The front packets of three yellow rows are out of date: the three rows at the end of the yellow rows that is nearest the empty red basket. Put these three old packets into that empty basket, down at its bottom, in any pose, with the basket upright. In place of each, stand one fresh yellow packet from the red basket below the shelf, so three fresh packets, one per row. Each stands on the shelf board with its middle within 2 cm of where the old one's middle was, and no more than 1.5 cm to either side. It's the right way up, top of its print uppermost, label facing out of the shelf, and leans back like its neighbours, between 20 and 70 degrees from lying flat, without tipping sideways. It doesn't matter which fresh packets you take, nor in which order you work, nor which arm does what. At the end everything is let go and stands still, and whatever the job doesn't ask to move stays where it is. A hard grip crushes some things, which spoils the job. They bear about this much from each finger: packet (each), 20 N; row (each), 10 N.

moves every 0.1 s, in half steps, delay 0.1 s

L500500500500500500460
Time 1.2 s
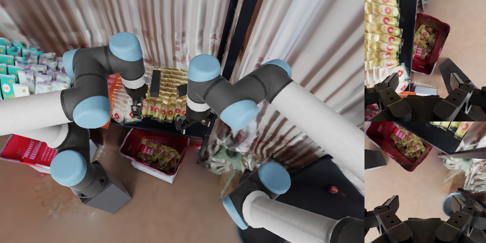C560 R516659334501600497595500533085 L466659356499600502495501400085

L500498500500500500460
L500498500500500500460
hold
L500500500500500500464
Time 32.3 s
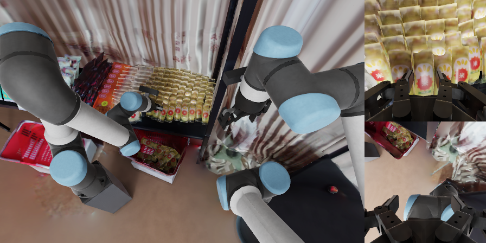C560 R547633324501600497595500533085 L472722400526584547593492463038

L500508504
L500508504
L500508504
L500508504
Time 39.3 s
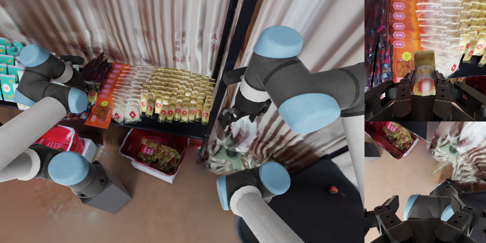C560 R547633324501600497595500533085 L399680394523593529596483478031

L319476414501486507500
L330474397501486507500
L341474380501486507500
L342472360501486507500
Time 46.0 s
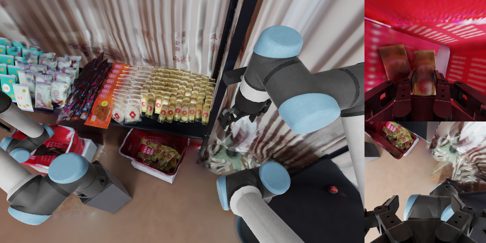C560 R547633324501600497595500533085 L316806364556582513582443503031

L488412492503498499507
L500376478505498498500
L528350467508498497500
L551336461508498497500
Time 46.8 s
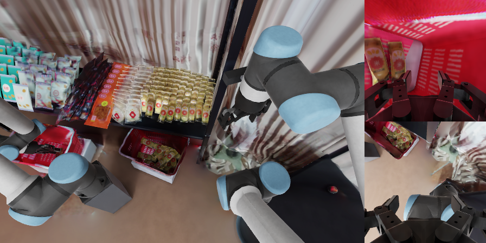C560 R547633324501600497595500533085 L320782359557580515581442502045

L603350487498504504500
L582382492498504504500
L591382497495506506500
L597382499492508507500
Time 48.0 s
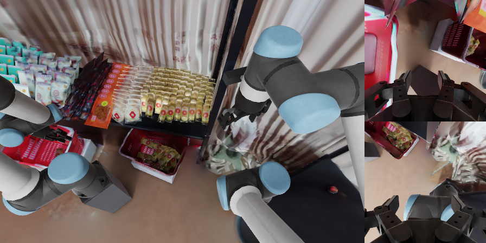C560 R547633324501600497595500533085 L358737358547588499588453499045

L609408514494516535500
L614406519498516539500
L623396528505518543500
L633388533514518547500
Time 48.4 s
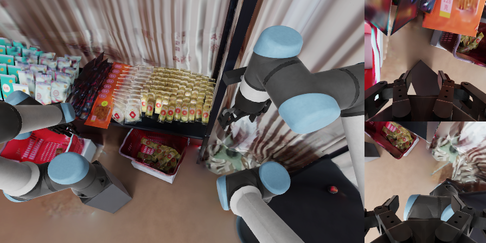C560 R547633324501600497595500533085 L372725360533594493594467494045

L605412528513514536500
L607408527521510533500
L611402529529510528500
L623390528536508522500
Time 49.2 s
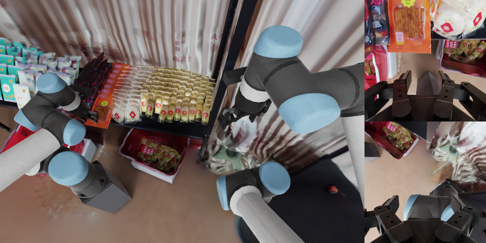C560 R547633324501600497595500533085 L399702367507599509598495482045

L618372501543502481500
L625358496546502471500
L598386493536502473500
L581400489528502471500
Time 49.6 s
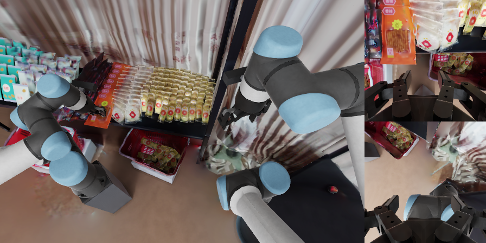C560 R547633324501600497595500533085 L413687368511595528598494480045

L569412488521502471500
L547434490516502477500
L533454492511502483500
L518472496505502489500
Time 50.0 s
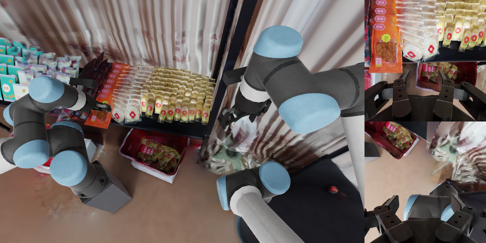C560 R547633324501600497595500533085 L422677367521590537597486478045

L510484498503502495500
L505490498
L503492499
L503492499
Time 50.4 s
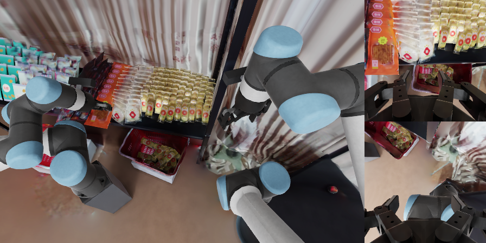C560 R547633324501600497595500533085 L423675367524589538596484477045

L501494498
hold
hold
hold
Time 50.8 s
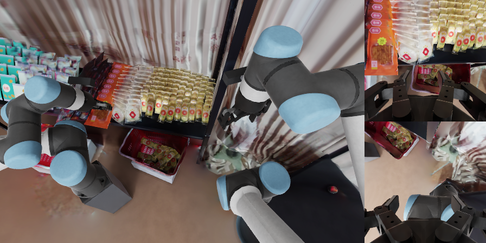C560 R547633324501600497595500533085 L424674366525589539596483477045

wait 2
L503502504
L513504511502498501500
L529504519504498502500
L546510532504498504500
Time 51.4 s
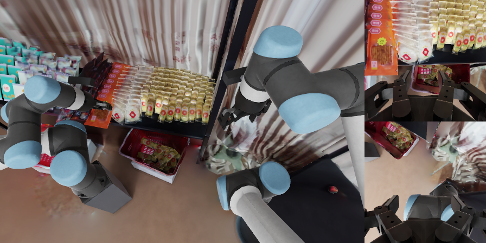C560 R547633324501600497595500533085 L424673367525589539596483477045

L567516545508498506500
L586524556509498509500
L598536567513496511500
L608548574514496512500
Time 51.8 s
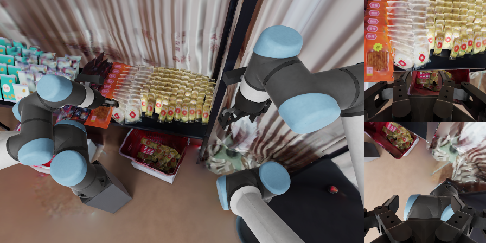C560 R547633324501600497595500533085 L432674371523588542596485477045

L613564579515496514500
L615580582515496514500
L611596582517496515500
L605610580517496515500
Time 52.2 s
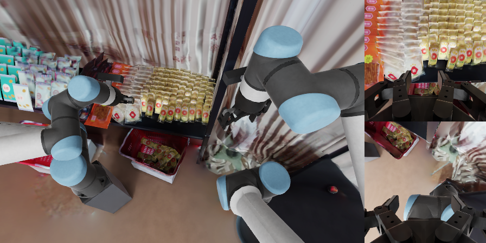C560 R547633324501600497595500533085 L445680381518586548597491479045

L594620576519496516500
L579628571519496516500
L564634564517496515500
L548634556517496515500
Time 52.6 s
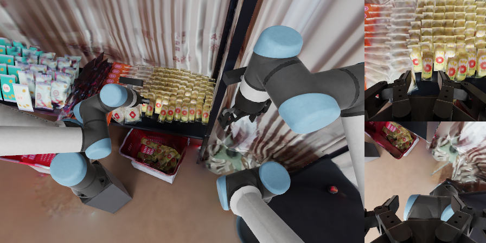C560 R547633324501600497595500533085 L458693390512583554598499480045

L534630548515498514500
L520622541513498513500
L510610534513498513500
L503596526511498510500
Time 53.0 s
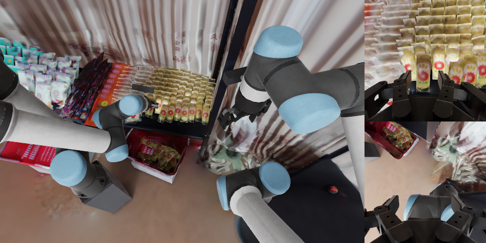C560 R547633324501600497595500533085 L463708397507580560598505482045

L496578521509498509500
L494558513506500505500
L492538507504500504500
L494524504
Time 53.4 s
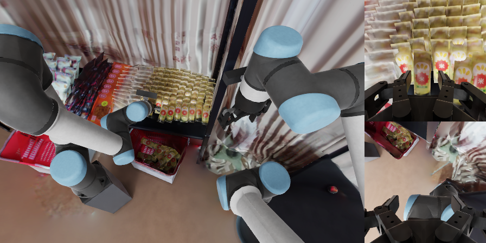C560 R547633324501600497595500533085 L464717400504577563598509483045

L495514502
L496510500
L496506498
L495506497
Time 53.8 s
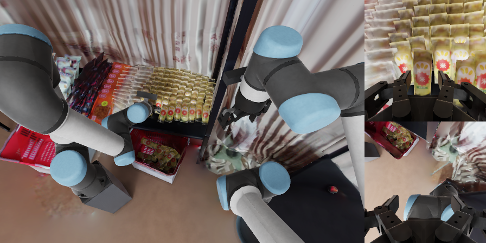C560 R547633324501600497595500533085 L464719400503577564598510483045

L496504498
L496504498
hold
hold
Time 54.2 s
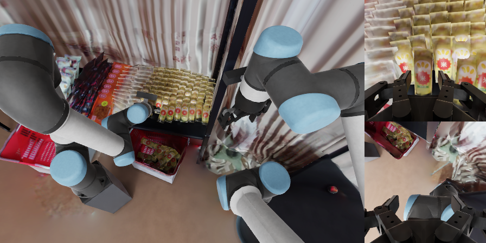C560 R547633324501600497595500533085 L463720400503577564598511483045

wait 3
L501500503500500500495
L500502504500500500495
L502504505500500500495
L501506507
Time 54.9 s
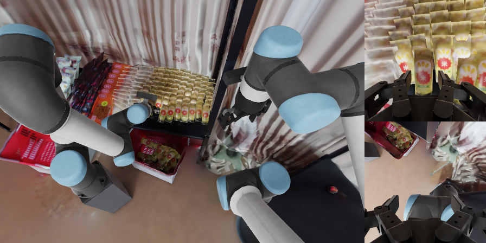C560 R547633324501600497595500533085 L463720400503577564598511482043

L498508508
L494508508
L495508506
L495508506
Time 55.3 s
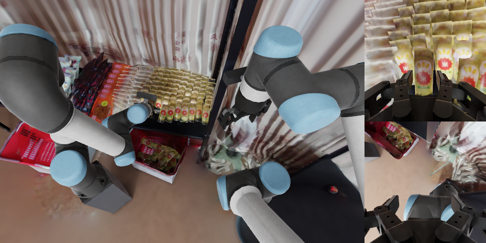C560 R547633324501600497595500533085 L463721401503577564598511482040

L496510507
L496510509
L497510510
L497510510
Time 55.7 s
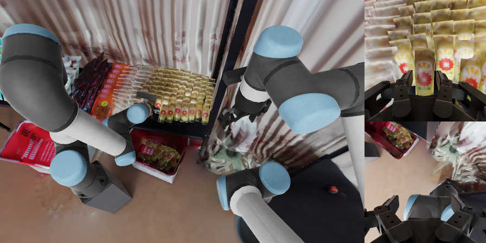C560 R547633324501600497595500533085 L462722401503577564598511482040

L500510509
L500508509
L501508507
L501506507
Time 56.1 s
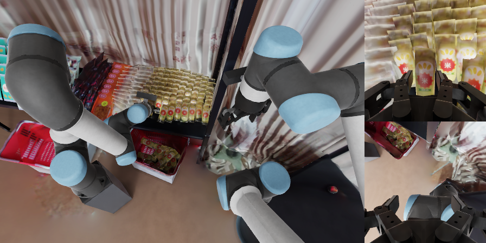C560 R547633324501600497595500533085 L462723402503577564598511482040

L501506507
L501506507
L501506507
L501506507
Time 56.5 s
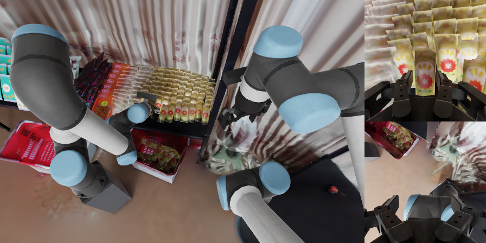C560 R547633324501600497595500533085 L462724403503577564598511482040

L501506507
L501506507
L501506507
L501506507
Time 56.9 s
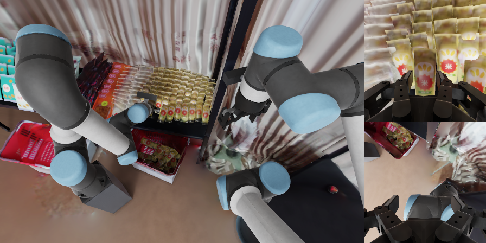C560 R547633324501600497595500533085 L462725403503577564598511482040

L502504505
L500504504
L501502503
hold
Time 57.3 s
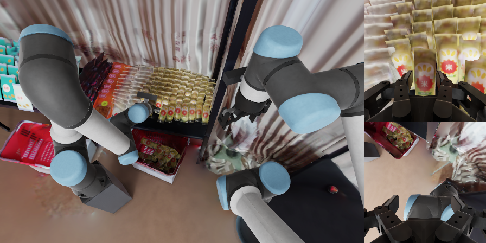C560 R547633324501600497595500533085 L462725404503577564598511482040

L501500503500498500492
L501498503500498500492
L499500502500500500492
hold
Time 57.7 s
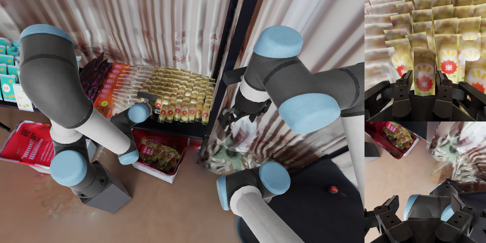C560 R547633324501600497595500533085 L462725404503577564598511483038

hold
hold
hold
hold
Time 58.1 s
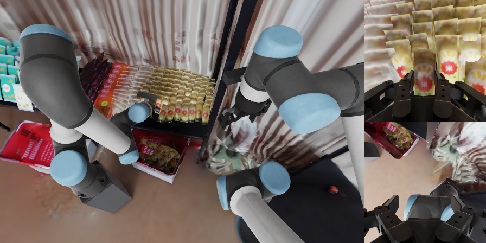C560 R547633324501600497595500533085 L462725404503577564598511483032

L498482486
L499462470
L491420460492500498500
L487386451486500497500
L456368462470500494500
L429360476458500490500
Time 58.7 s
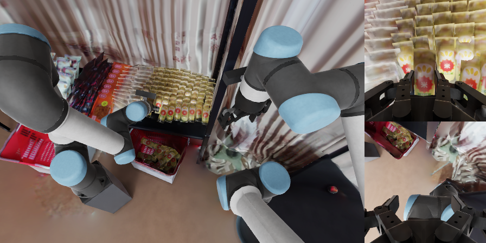C560 R547633324501600497595500533085 L461718400503579562598510482032

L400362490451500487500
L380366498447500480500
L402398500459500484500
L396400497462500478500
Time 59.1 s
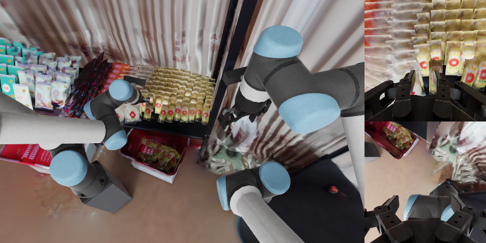C560 R547633324501600497595500533085 L451702399506589545598503481032

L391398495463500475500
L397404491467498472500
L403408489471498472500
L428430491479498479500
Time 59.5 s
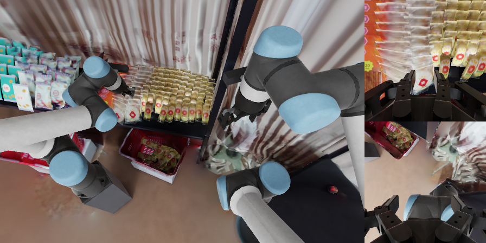C560 R547633324501600497595500533085 L438691398515594531598491482032

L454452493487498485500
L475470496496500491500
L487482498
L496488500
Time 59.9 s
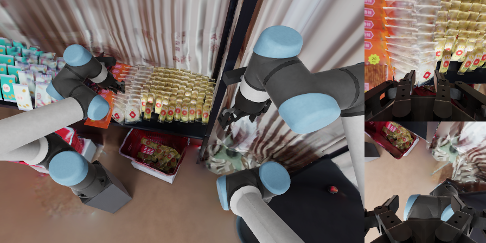C560 R547633324501600497595500533085 L431685397521595524597482484032

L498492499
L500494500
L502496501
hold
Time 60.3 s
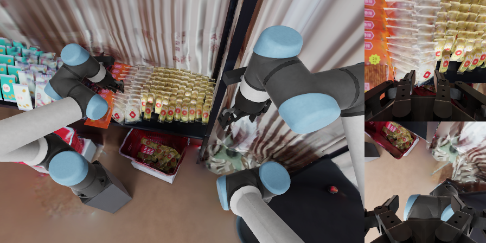C560 R547633324501600497595500533085 L431684397522594524597482483032

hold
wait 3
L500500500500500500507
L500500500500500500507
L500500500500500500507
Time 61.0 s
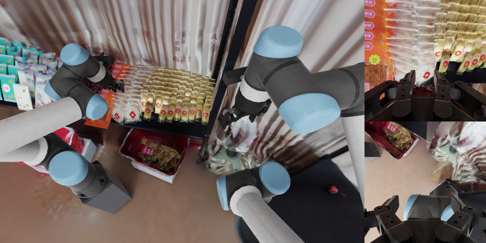C560 R547633324501600497595500533085 L431684397522594525597481483032

L500498500500500500507
hold
hold
hold
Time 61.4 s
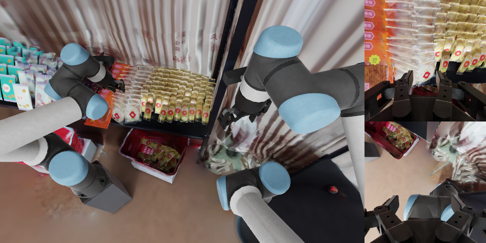C560 R547633324501600497595500533085 L431684397522594525597481483039

hold
L514512503499500502500
L550546512502498510500
L599588516505498516500
L648630514511496523500
L676656501519496525500
L678656484521498524500
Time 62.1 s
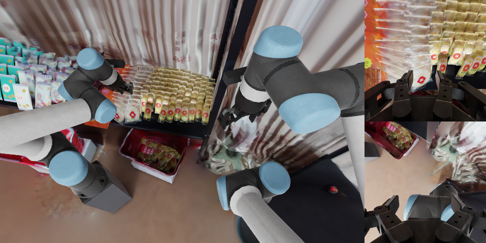C560 R547633324501600497595500533085 L441692399517595527598487484039

L649630476522498518500
L601590477516500513500
L558556482510500507500
L528532489505500503500
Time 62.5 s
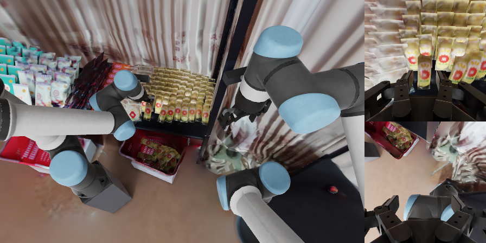C560 R547633324501600497595500533085 L460707398509593535599497484039

L512518495
L503512495
L499508497
L497506496
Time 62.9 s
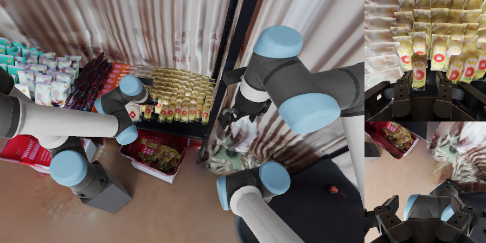C560 R547633324501600497595500533085 L463710397508593536599497484039

L496504498
hold
hold
hold
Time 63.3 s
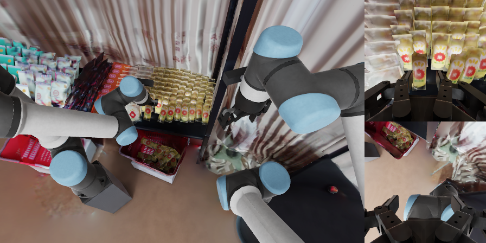C560 R547633324501600497595500533085 L462711397508593536599498484039

hold
L496526503505498507500
L486570506515498519500
L479590505520496523500
L482580504519498521500
L486556502513498513500
L493530501507500508500
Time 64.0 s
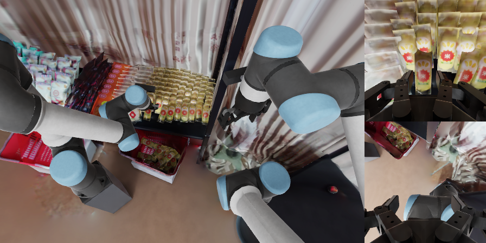C560 R547633324501600497595500533085 L460719397500591542599506485039

L497514501
L500506500
hold
hold
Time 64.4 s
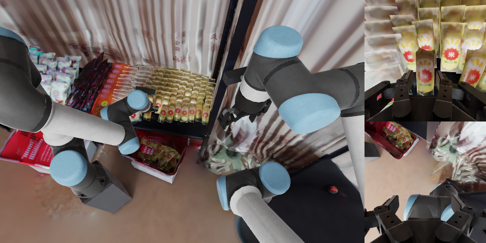C560 R547633324501600497595500533085 L460722397498590544599509486039

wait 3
L501504503
L500508504497498501500
L501512507496498500500
L501512507
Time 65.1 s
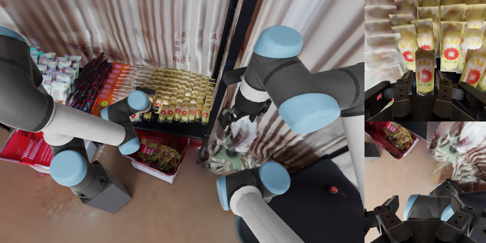C560 R547633324501600497595500533085 L460723397498590544598510486039

L500512509
L500512509
L500512509
L500510509
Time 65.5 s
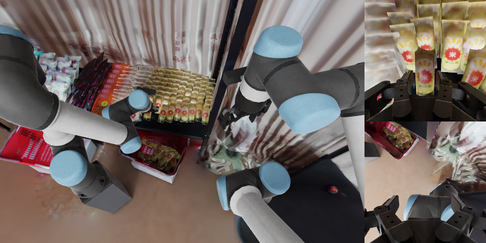C560 R547633324501600497595500533085 L460724398497590543599510486039

L501510507
L501508507
L501508507
L501508507
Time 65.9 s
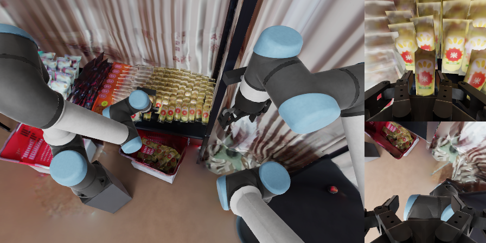C560 R547633324501600497595500533085 L460726399497590543599510486039

L501506507
L501506507
L501506507
L502506505
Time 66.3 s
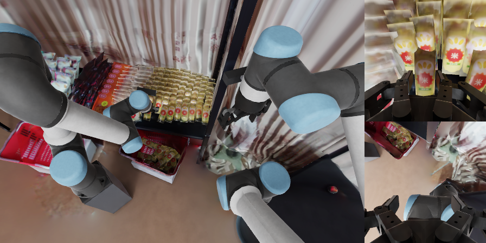C560 R547633324501600497595500533085 L460727399497590543599510486039

L502506505
L502506505
L501506507
L501506507
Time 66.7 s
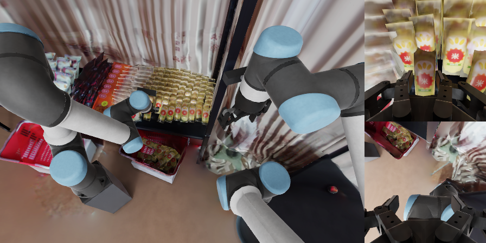C560 R547633324501600497595500533085 L460728400497590543599510486039

L501506507
L500504504
L500502504
hold
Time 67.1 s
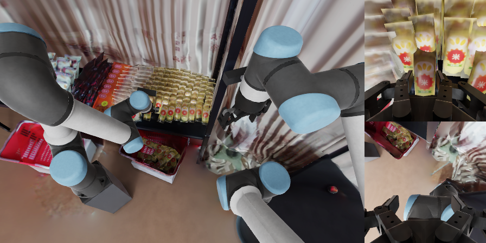C560 R547633324501600497595500533085 L460728400497590543599510486039

hold
L501498503500498500493
L502498501500500500493
L502498501500500500493
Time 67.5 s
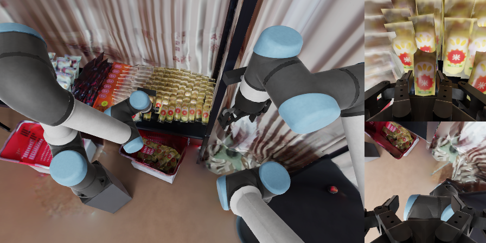C560 R547633324501600497595500533085 L460728400497590543599510486039

L500500500
hold
hold
hold
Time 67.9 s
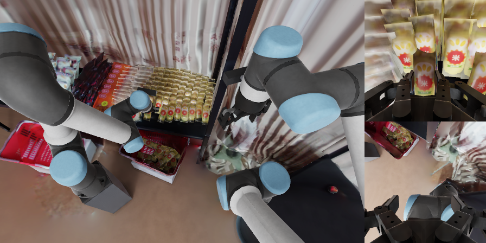C560 R547633324501600497595500533085 L460728400497590543599510486032

hold
L501480489
L501458476
L505418464496500498500
L507386454495500497500
L479370470483500494500
L453362487474500489500
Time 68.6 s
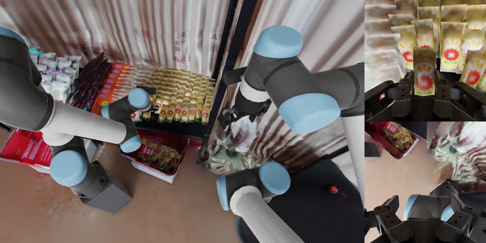C560 R547633324501600497595500533085 L460720397498591541599509486032

L419366502470500485500
L394370512467502481500
L377374508469502478500
L369378503472504475500
